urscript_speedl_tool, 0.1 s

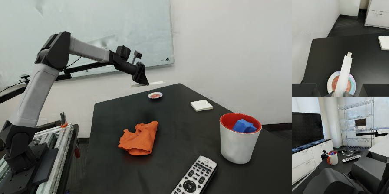R -34 257 772, 82 53 19, 20 5 -98, 20. Camera 354, -6 40 91, 99 15 0

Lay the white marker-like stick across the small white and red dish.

speedl(in_tool([0.004, -0.006, -0.004, 0.00, 0.00, 0.04]), a=5)
rq_move(255)
